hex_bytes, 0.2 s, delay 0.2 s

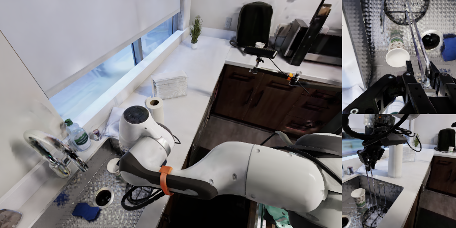R -187 642 354, -27 96 12, -43 -1 -90, 26. Camera 805, 0 71 70, 100 0 0

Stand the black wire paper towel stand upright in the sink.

8147FF6867F97EB7F7354
